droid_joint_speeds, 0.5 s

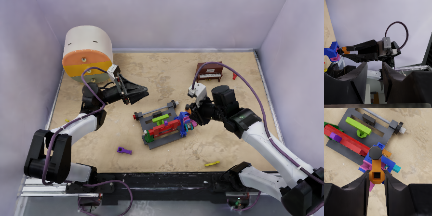R joints 31 59 50 -30 -16 -13, 241 -120 194, 50 61 -62, 78 -63 0, 23. L joints -13 80 36 54 54 -98, 294 74 286, 39 -92 9, -2 9 100, 25. Camera -162 13 966, 49 -1 -87, -1 -100 0

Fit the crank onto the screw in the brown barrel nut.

[0.01, 0.00, -0.02, 0.03, 0.01, 0.00, 1.00, 0.00, 0.00, 0.00, 0.00, 0.00, 0.00, 0.71]
